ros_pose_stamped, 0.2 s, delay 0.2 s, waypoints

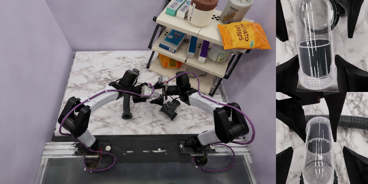R 274 -47 155, 7 97 -23, 100 -7 4, 86. L 279 -8 128, 7 -79 -61, -96 10 -24, 53. Camera -156 39 940, 50 0 -87, -1 -100 0
right_pose: {position: {x: 0.2740, y: -0.0473, z: 0.1554}, orientation: {x: -0.565, y: -0.546, z: -0.462, w: 0.411}}
right_gripper: {position: 0.0856}
left_pose: {position: {x: 0.2787, y: -0.0077, z: 0.1277}, orientation: {x: 0.559, y: -0.701, z: 0.369, w: 0.246}}
left_gripper: {position: 0.0533}

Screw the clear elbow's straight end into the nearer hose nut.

right_pose: {position: {x: 0.2759, y: -0.0453, z: 0.1514}, orientation: {x: -0.577, y: -0.536, z: -0.463, w: 0.406}}
right_gripper: {position: 0.0456}
left_pose: {position: {x: 0.2791, y: -0.0085, z: 0.1283}, orientation: {x: 0.562, y: -0.699, z: 0.367, w: 0.245}}
left_gripper: {position: 0.0119}
